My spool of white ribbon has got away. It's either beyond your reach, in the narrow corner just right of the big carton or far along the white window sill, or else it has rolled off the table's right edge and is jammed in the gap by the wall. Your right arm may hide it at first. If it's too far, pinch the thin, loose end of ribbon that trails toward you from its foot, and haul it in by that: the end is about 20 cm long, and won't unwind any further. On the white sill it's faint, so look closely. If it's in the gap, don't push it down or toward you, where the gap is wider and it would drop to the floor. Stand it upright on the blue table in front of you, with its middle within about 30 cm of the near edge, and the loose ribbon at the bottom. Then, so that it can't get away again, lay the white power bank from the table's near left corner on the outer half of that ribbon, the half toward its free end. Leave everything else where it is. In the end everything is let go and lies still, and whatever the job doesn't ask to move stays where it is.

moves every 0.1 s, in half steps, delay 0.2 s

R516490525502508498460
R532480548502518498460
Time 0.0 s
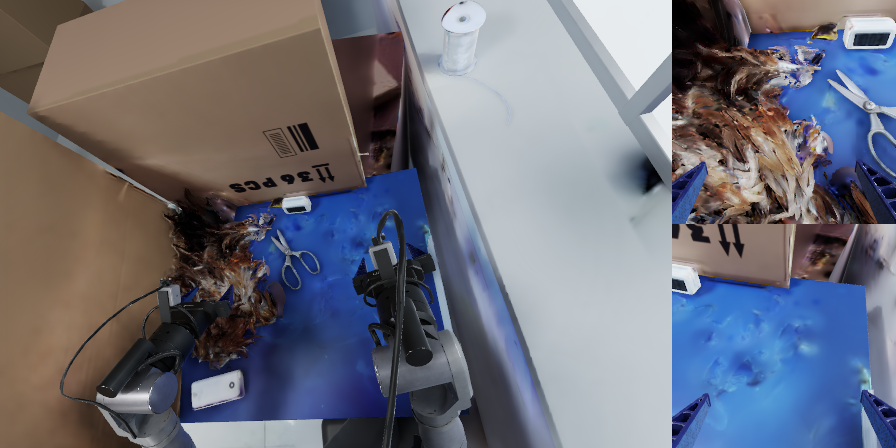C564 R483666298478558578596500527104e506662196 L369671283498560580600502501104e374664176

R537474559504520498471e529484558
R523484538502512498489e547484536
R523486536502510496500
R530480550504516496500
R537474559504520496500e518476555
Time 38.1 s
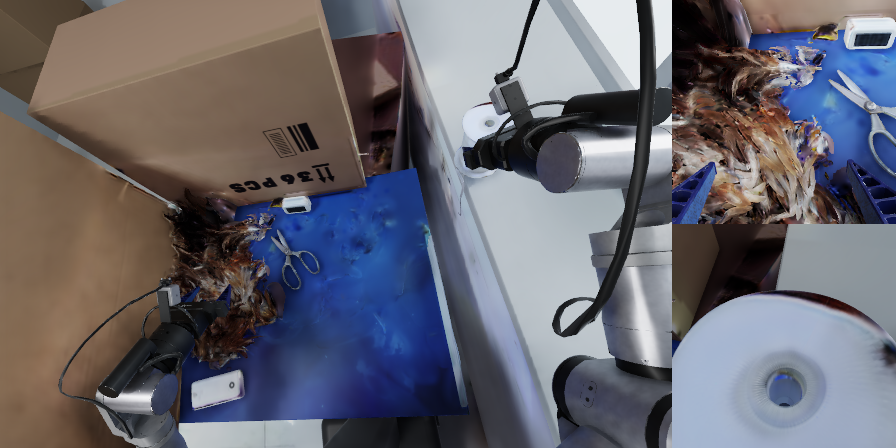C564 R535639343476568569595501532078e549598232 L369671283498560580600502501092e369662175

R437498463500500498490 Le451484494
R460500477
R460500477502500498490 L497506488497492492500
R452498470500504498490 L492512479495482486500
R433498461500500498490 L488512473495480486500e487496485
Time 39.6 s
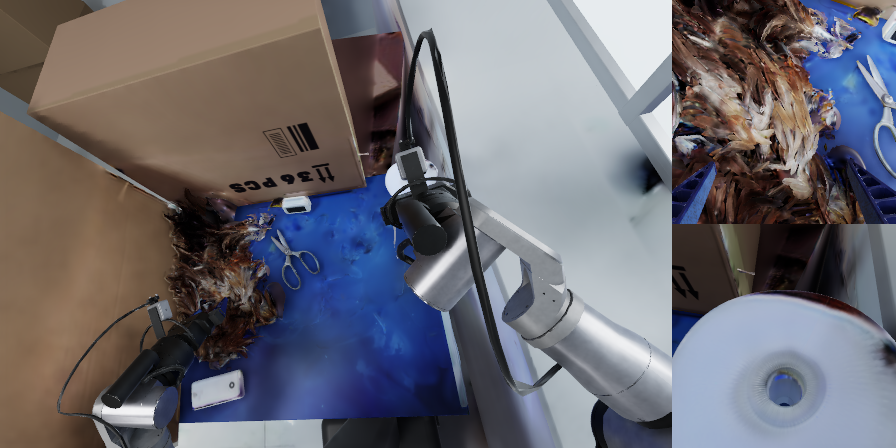C564 R497642320483570570597500523078e553598227 L365678270489570571592480534092e366661168

R450508472 L490510477495482486500e469488488
R433512463500500500490 L490512473495482486500
R460506477 L491506485497488492500
R458504477502500500490 L493506485495486492500
R450508472502504500490 L488508479495480488500e475490492
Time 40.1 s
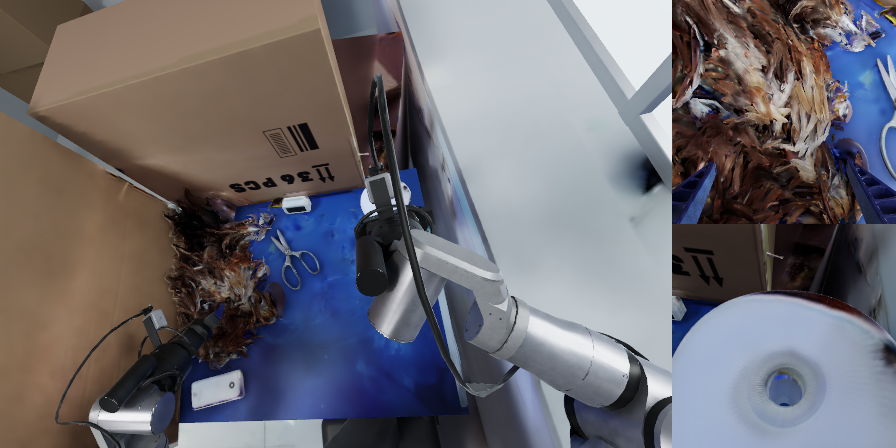C564 R486645313484571569597501522078e549602232 L363680266488573567585473545091e365661166

R433512461e461536535 L488508477497480486500e469488486
R460504479502500498490e474526522 L493508483497490492500
R460504479500502500490 L491508483495488492500
R450508472 L488510477495482488500
R433512463500500500490 L488510475495478486500e477490488
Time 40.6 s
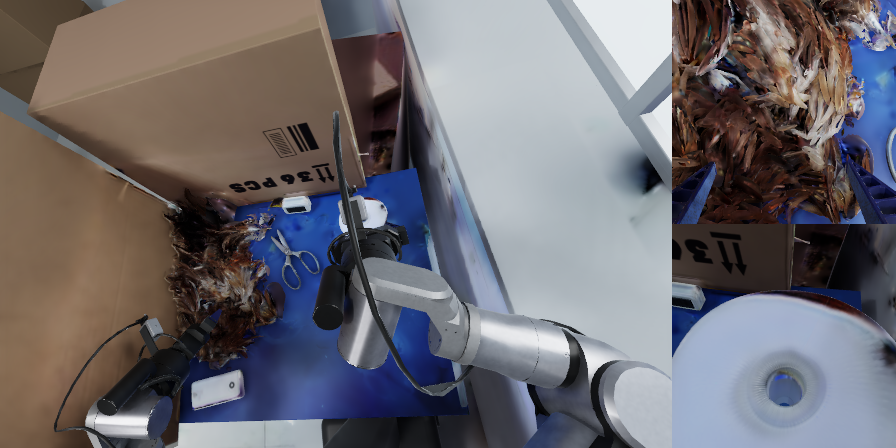C564 R476648306486571569598500519078e543607237 L362682261486577562576467557091e364660164

R460504479 L493506485495486490500e463486491
R460504479502502500490 L493506485495490492500
R452510472 L490510477495482488500
R433514459500500500490e444498532 L488514473495478486500
R462506479e472478522 L493506485497488492500e469486488
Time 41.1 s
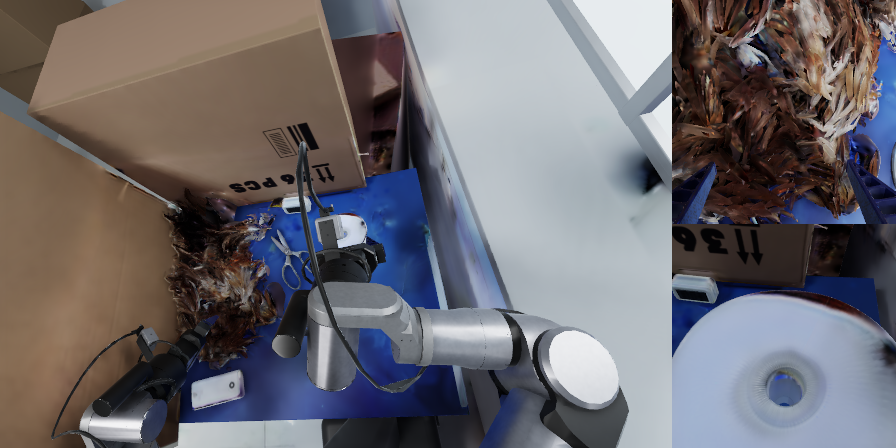C564 R462652298489571569599500516078e532612244 L360685255486582556561462570091e363659162

R474518480504502500490 L492508481495484490500e463482487
R476538472502508500490 L492512471493478487500
R473538468 L492510475493482489500
R494542478502504500490e490500505 L494510472493482490500
R511556481504510500490e500502500 L497514464491480491500e475484482
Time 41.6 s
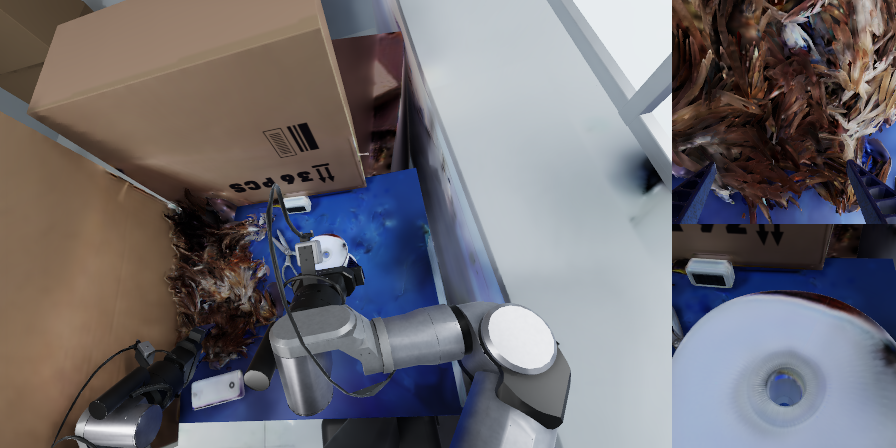C564 R454658291491571570599500512078e523614248 L358688249488585550546460579091e362659159

R514564479504508498490 L497516460489480491500e466480479
R514564477502508500490 L501518456487482493500
R518568475500510500490 L504518454485480493500
R518566479502510500490 L508518453485480493500e479486486
R511542487502506498490e496506498 L504510474492488497500e463478485
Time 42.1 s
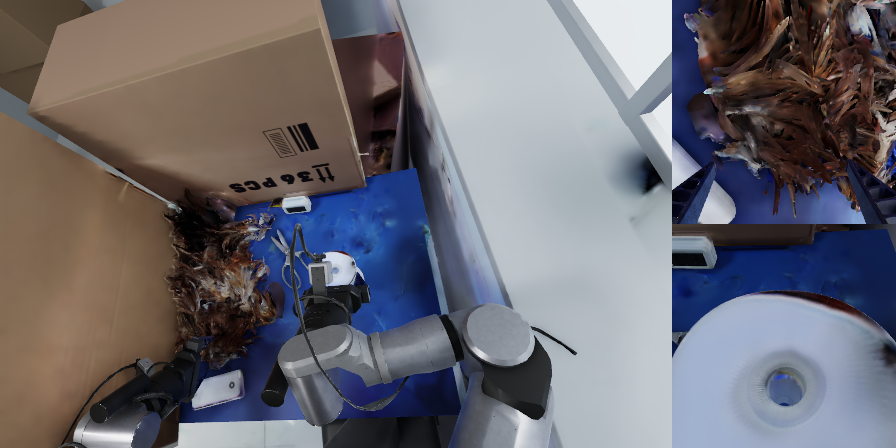C564 R457674285498569572600500503078e521620247 L359693238488592538526466590091e361657155

R511542485500506498490e494506500 L504512470490490497500
R513550487504508500490 L507516459487482493500
R519562481502508500490 L509518455487480493500e476482480
R513542485 L504512470492488497500e459474483
R513526485500504500490 L500510474492492499500
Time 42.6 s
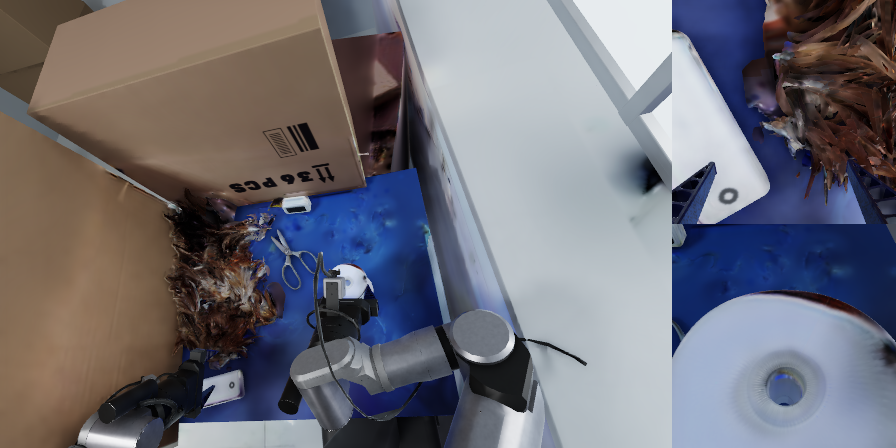C564 R461686282503568573600500496078e521625244 L361696229489595528511473596091e360656153

R515520481 L502510474492490499500
R517520481 L504508476494490498500e467476489
R515514485 L502506480494490498500e453470490
R511510487 L499506482494494498500
R507508489e500496502 L499506486496496498500
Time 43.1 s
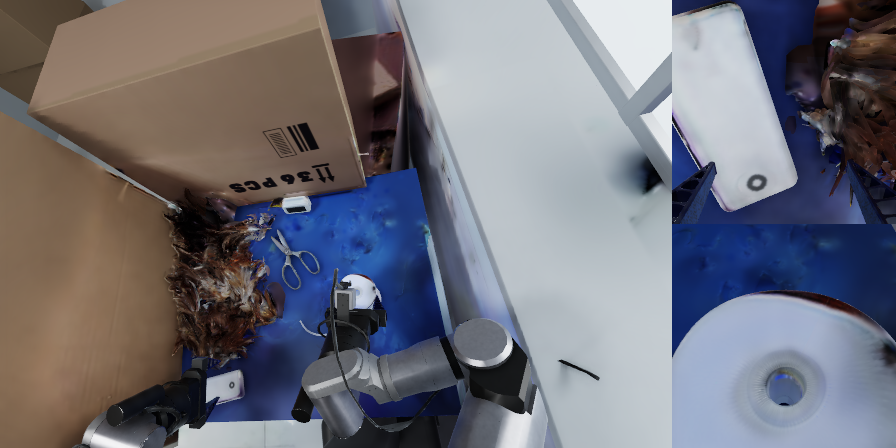C564 R465693277505568573600500494078e522629241 L363699223490597521502479598091e355652149

R506506494e498494504 L495506488496494500500e461472495
R506504496502500500490 L497504488496494500500e452466500
R506504496 L497504486
R506506494 L499506488496496500500
R506504494 L497504490496494500500e460470503
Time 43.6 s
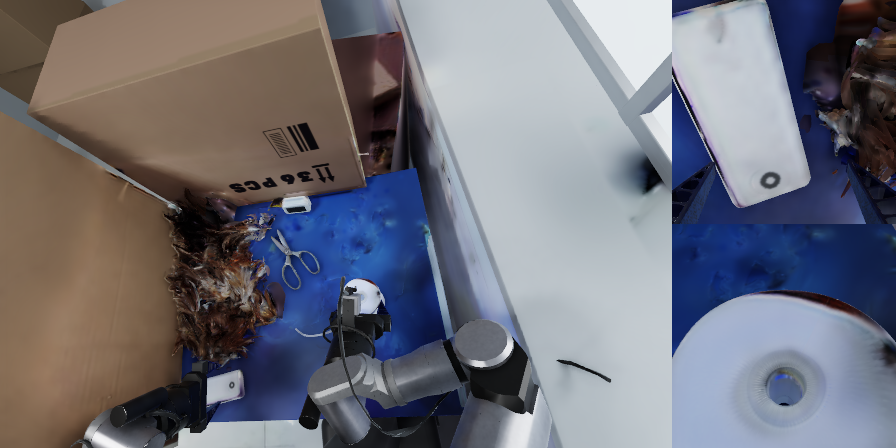C564 R467696275505568573600500494078e523629241 L363700220491598518498481598091e349648149

R504502498 L497502492e460470503
R502498500 L494502494
L498502496
L496502496
L496502496
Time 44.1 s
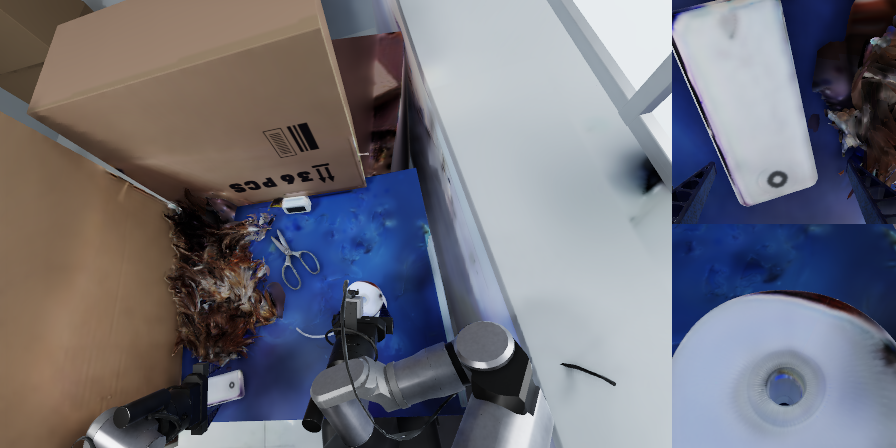C564 R468697274505568573600500494078e524630240 L364700219492598517496483598091e345645149

L498500496
hold
hold
hold
hold
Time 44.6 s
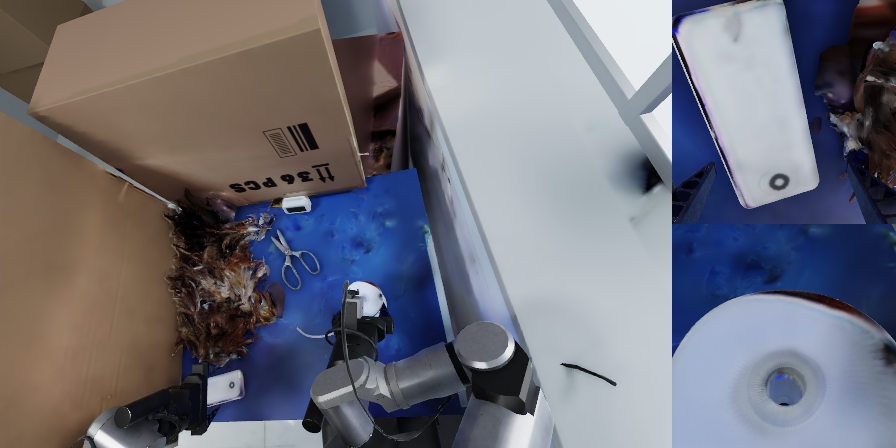C564 R468696274505568573600500494078e524630240 L363700219491598516496483599091e344644149

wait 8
R498500500500502500526 L496508496500494502500
R498500500500502500526 L489516493500488504500
R498502500500500500521 L489522493500486506500e490488497
L489522493498484506500e482484501
R499474488498500500500 L489520493498488504500
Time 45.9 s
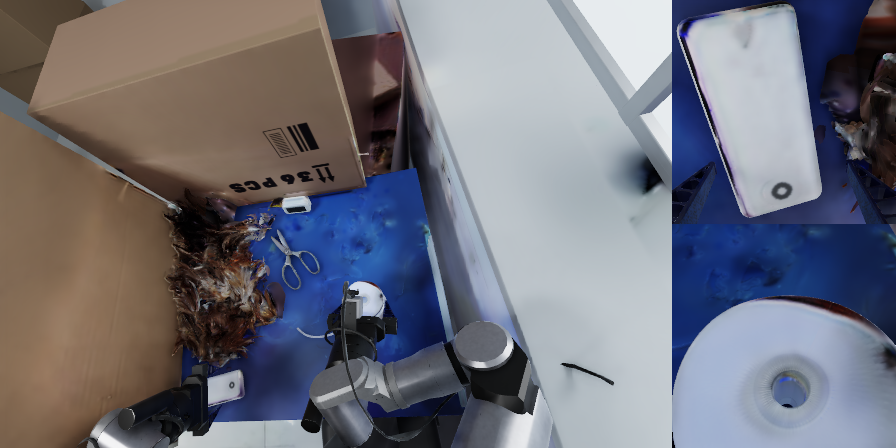C564 R467696274505568573600500493102e524629240 L362703218487598516489482598091e345644148

R498446478494500500500 L490516499500492504500
R494436478494498502500 L492514497498492504500
R497434490494498502500 L492514497498490504500e487492507
R500430498492496501500 L490516497500490504500e483488509
R498434506494494500500e508436525 L490514499500492504500
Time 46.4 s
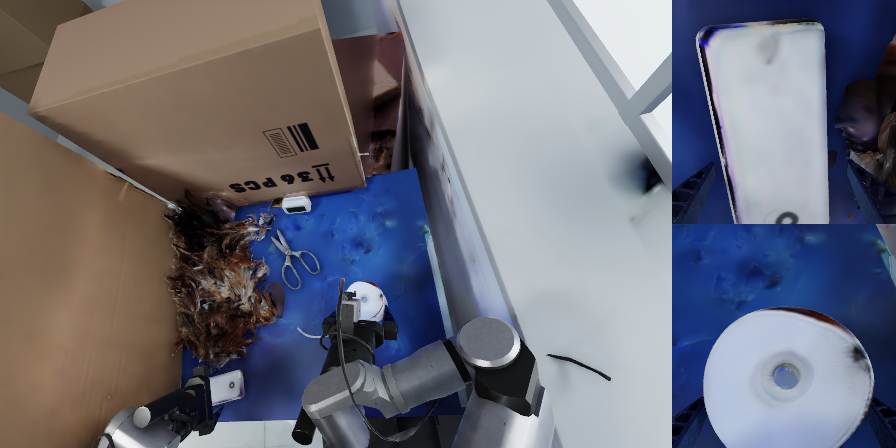C564 R468685270505572570600500493102e525624242 L360707217482597514480483596091e343643148

R516448525496494502500 L494508498
R533462542496496502500
R533474538 Le481486512
R533482540500498500500e543444485 Le477482512
R542488545e550440476
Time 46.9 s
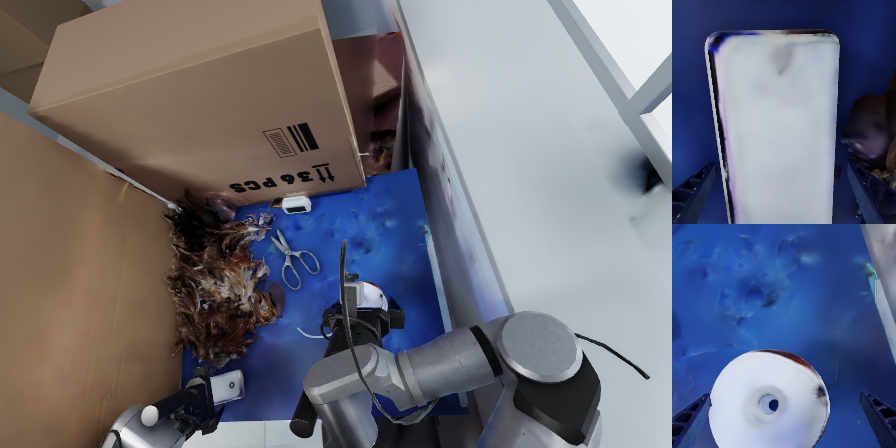C564 R473673276502575566600500497102e534610243 L359709216480597513476482595091e341641149

R546486549500498498500
R526494528
R522494524 Le477482512
R522496522 Le475478514
R526496522
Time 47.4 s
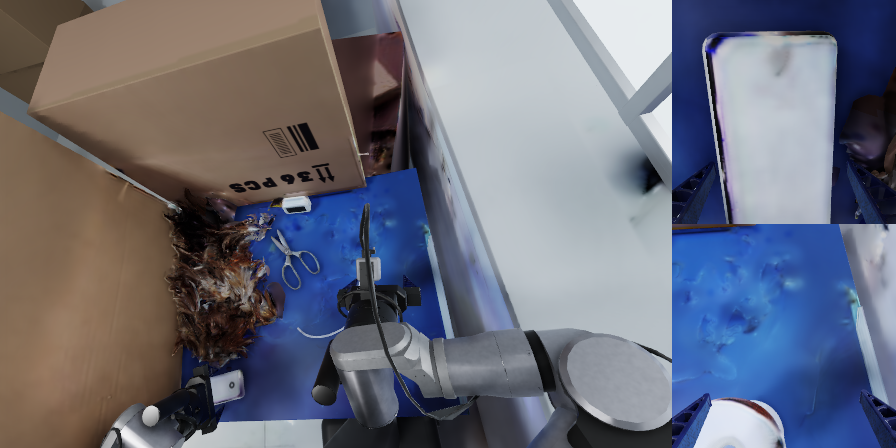C564 R481671285500575566600500500102e543600238 L358709217480597513476482595091e339640150

R519498517498500500500
R515498513
R513498513
R509500509 Le479480514
R509500507 Le479480514
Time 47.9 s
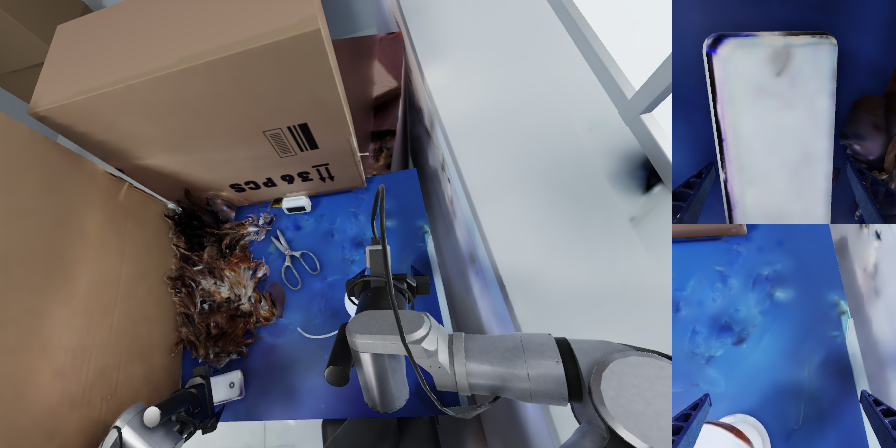C564 R485669290500576565600500500102e546596235 L358709217480597513477482596091e336637151

R509500507498498500500
R511500507
R511498507
R504500504
Le489488509
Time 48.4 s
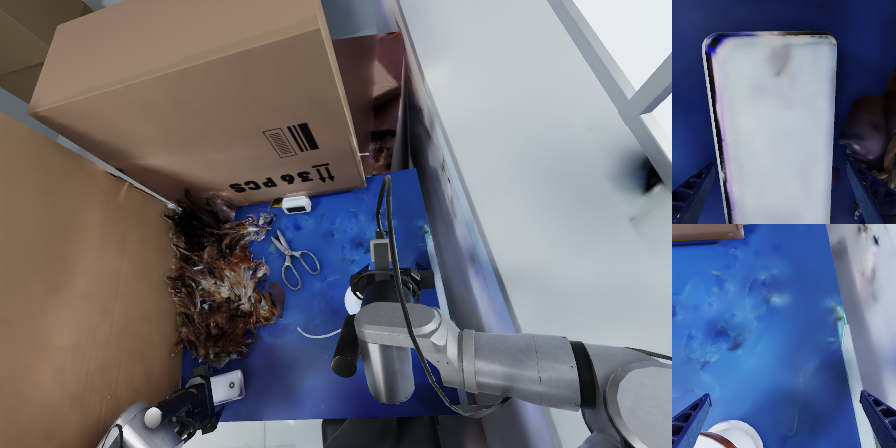C564 R487669292499576565600500501102e548595234 L358709217480597513477482596091e334636153

Le489490509
hold
hold
hold
Le517516489
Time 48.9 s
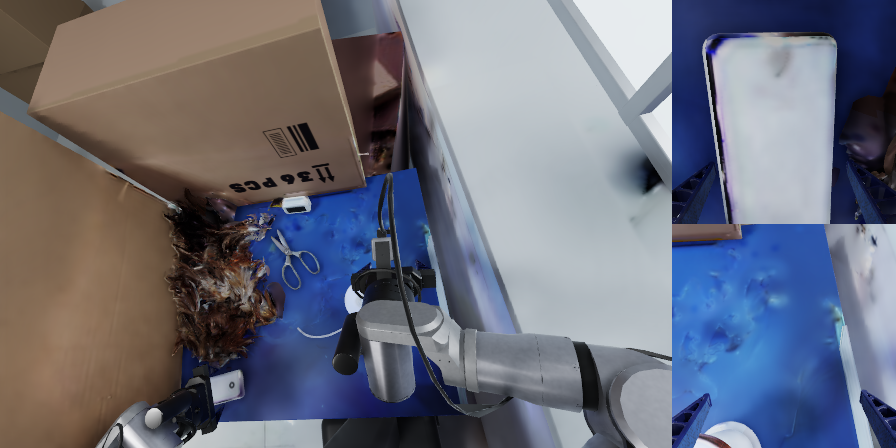C564 R488669292500576565600500501102e548595234 L358709217480597513477482596091e334635153

Le538536477
Le548542472
Le554542474
Le564546473
L500500496e572550474
L498500494e565540479
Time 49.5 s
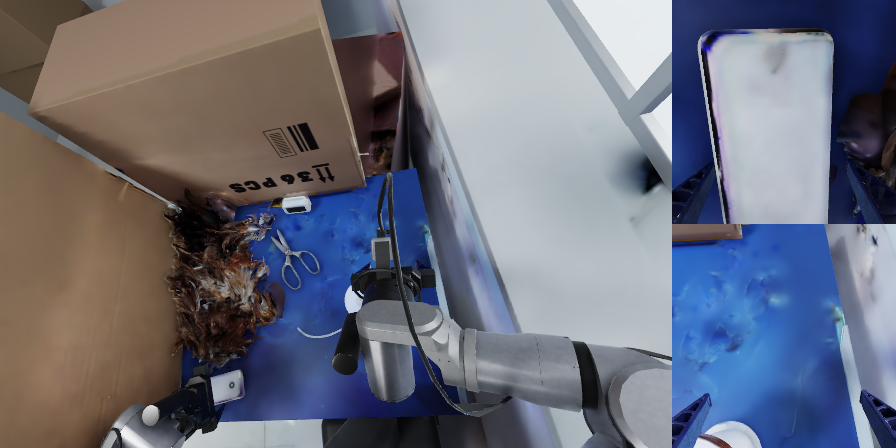C564 R487669292500576565600500501102e548595234 L359709217480597514477482596091e342642149

L498500494
L498500494
L500500496
hold
L500500498500500500460
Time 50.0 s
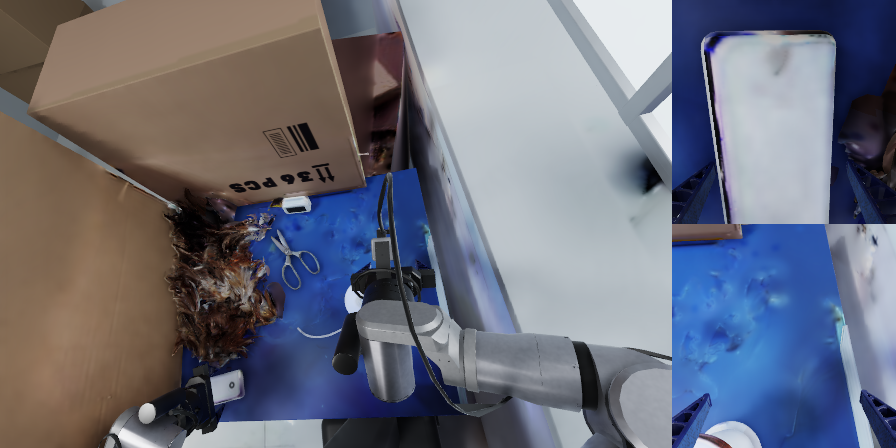C564 R487669292500576565600500501102e548595234 L358709217480597513476482596091e349647146

L500500498500500500460
L500500500500500500460
L500500502500500500460
L500500500500500500460
L500500500500500500460
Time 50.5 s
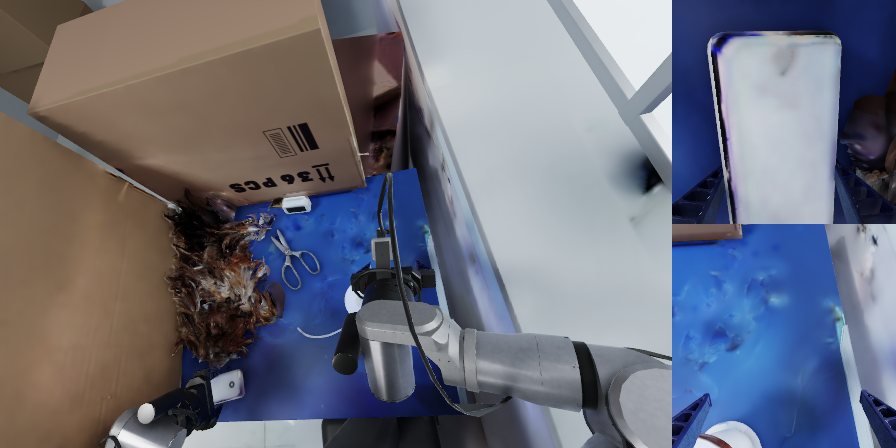C564 R487669292500576565600500501102e548595234 L358709216480597513476482596072e351648146

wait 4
L505480512508500499490
L510460521518498501490
L534470527520490504490
L560492527515484507490e528532528
L580502528513486507490e539542541
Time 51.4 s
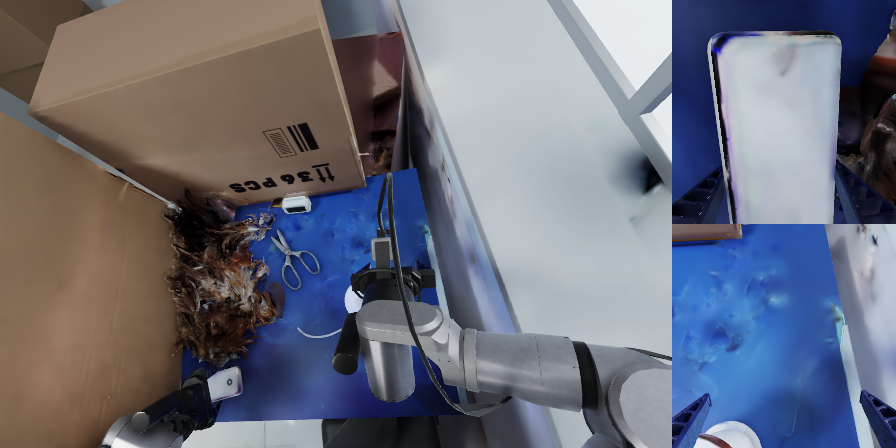C564 R487669292500576565600500501102e548595234 L360704220476595521473472592072e353649146

L550500520508494505490
L553500514504500494490
L556494520505496490490
L572492526507498485490
L545494517505500492490
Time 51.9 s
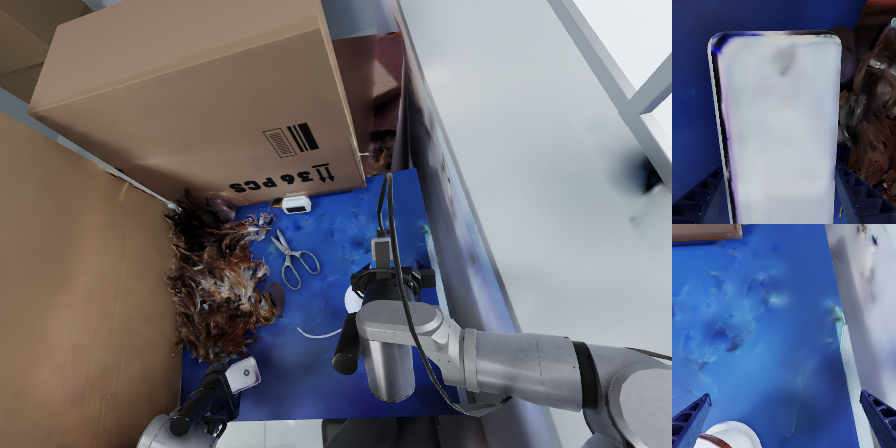C564 R487669292500576565600500501102e548595234 L376704225475593526466466588072e361656152

L547494514503502488490
L562488519505502484490e533514513
L572484524506504479490e534516519
L547488516503504486490
Re500500500 L519494509502502494490e512504505
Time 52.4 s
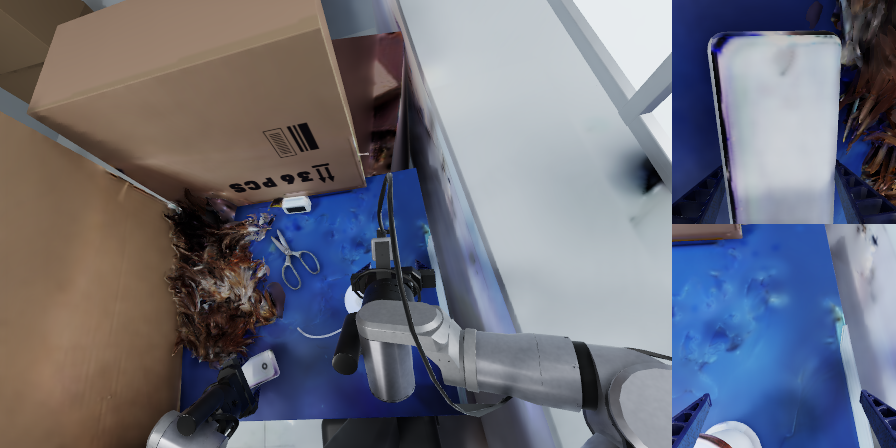C564 R487669292500576565600500501102e548595234 L391702230488595529462468587072e369660156

L533492511503502490490
L560488517505504484490
L572484522504504480490
L549490516503502486490
L550490518503504486490
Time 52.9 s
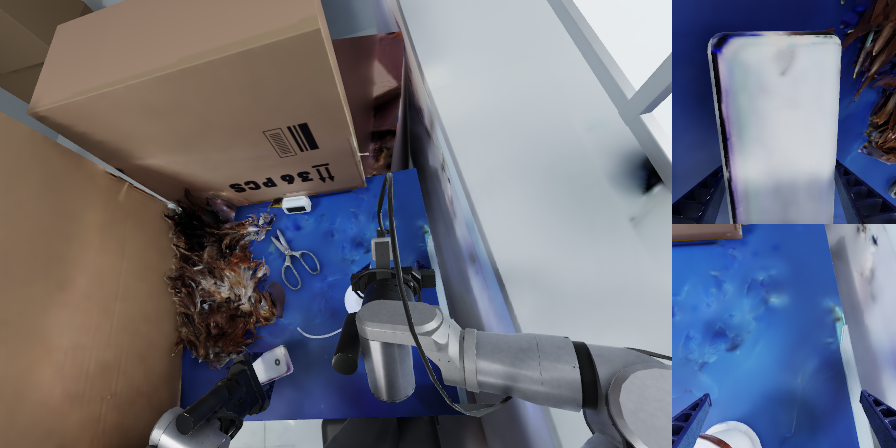C564 R487669292500576565600500501102e548595234 L402699233500595532461471587072e373662159

L564490523505504482490e487502533
L572486526506504479490e477502538
L541492515503506488490
L525498514502516500490
L519502519503526508490e464496559
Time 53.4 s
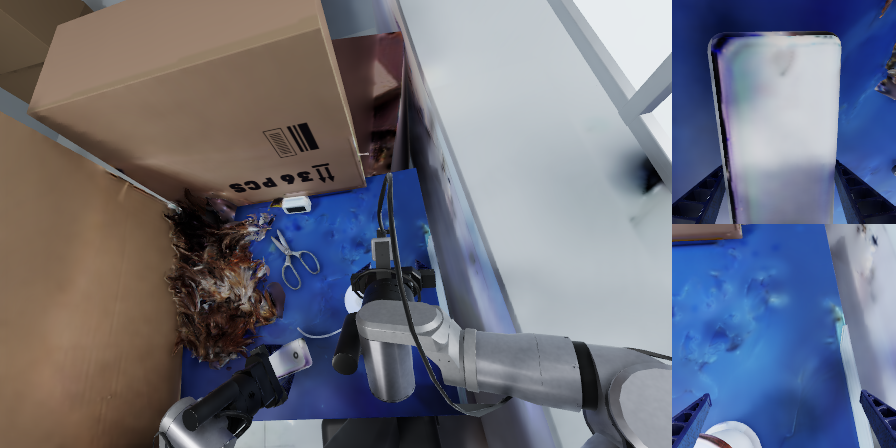C564 R487669292500576565600500501102e548595234 L416697238514593534460474588072e373663167

L519502517501532512490e456492574
L511502515501534518490
L511502513501536518490
L511504511501536518490e475482568
L507506513502534520490e472478572
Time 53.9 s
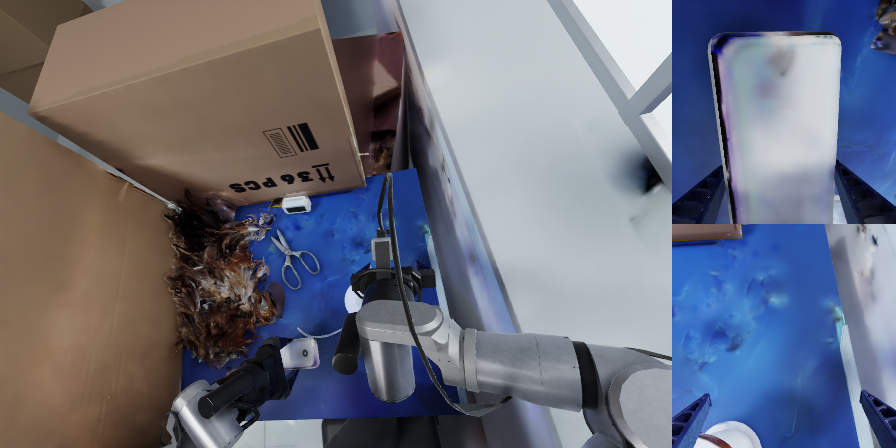C564 R487669292500576565600500501102e548595234 L419698241512594531489470595072e367661180

L505506516502534520490
L507506515501536518490
L507506513499536518490
L505506514499534518490e483466568
L505506516501534518490e480460572
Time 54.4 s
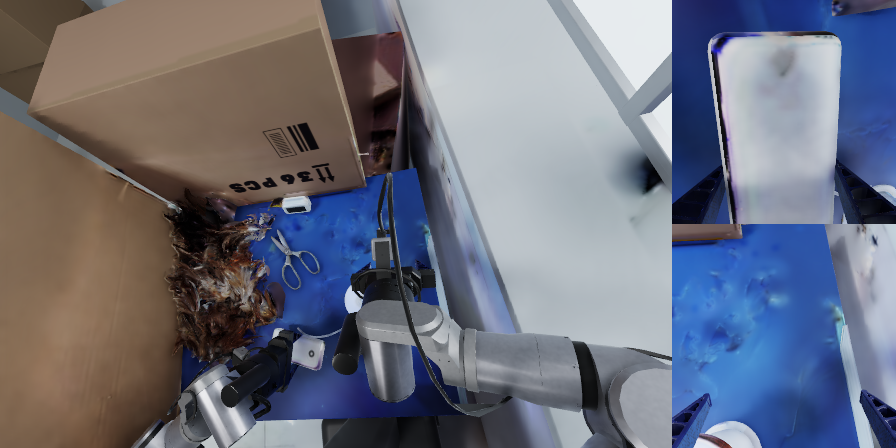C564 R487669292500576565600500501102e548595234 L421700244505596529525471592072e364656195

L503508516504534520490
L507508511501534518490
L511516509497524512490e500470546
L511520511496512504490e495470542
L505518512498508504490
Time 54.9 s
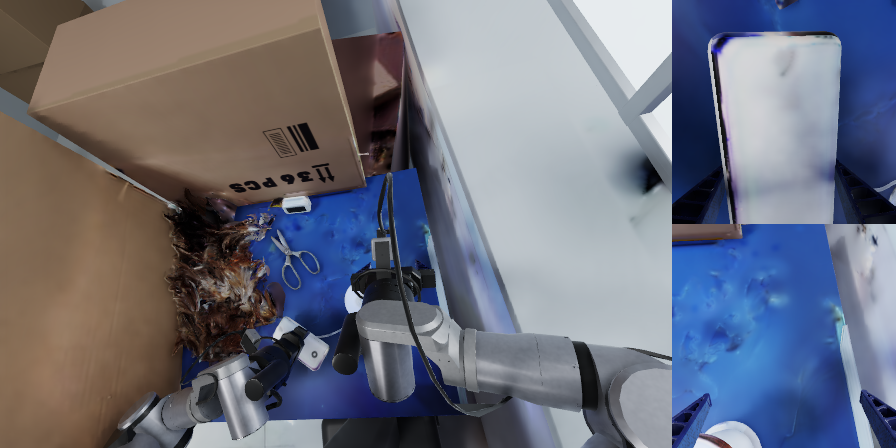C564 R487669292500576565600500501102e548595234 L423702247499596527554478581072e363650208

L504514506496506504490
L506512504496504502490
L506510506498504500490e494474527
L506510504e490470531
L501508508500504502490
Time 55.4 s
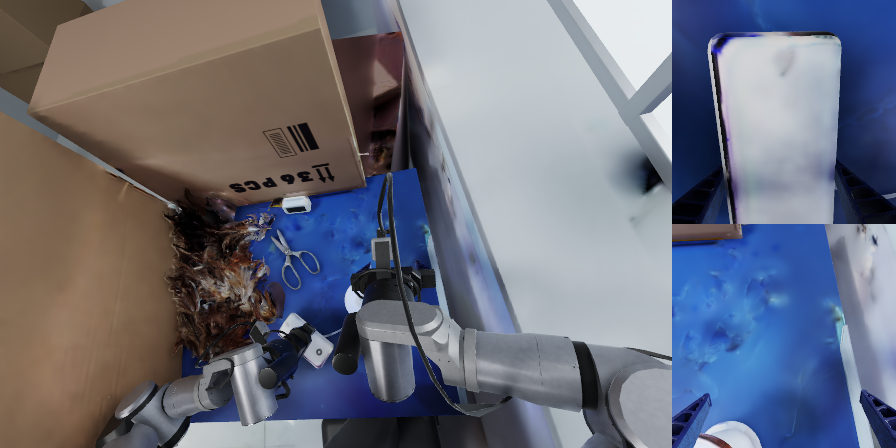C564 R487669292500576565600500501102e548595234 L425706248499597524559481579072e363646213

L502510504498504502490
L502506504
Le499488512
Le499488512
hold
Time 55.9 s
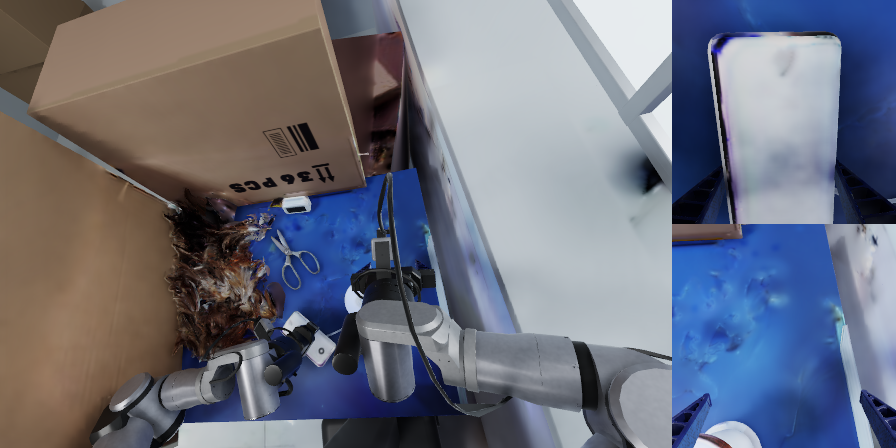C564 R487669292500576565600500501102e548595234 L425708249498597524561482577072e362643217

hold
hold
L500500500500500500526
L500500500500500500526
L500500500500500500521
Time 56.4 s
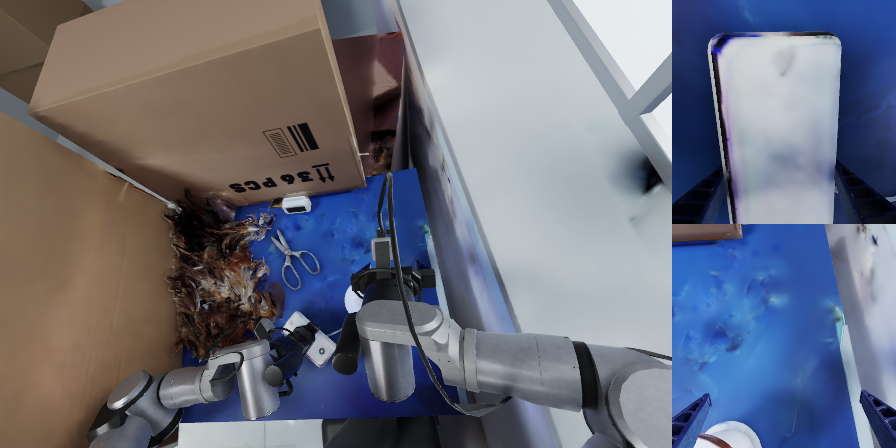C564 R487669292500576565600500501102e548595234 L425708249498597524561482577076e362642218

hold
hold
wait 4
L500470502502500500500
L500440506506500500500
L503424512508500499500
